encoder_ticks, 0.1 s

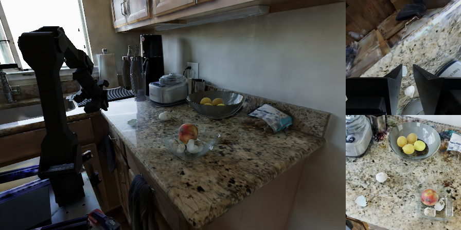R joints 66 102 76 -43 18 -80, 216 348 100, 43 19 -88, 51 75 41, 18. Camera 17 -476 360, 53 77 -36, 82 -58 -3
2799,3205,2916,1560,2257,1136,18

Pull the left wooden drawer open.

2866,3292,3011,1543,2272,986,11
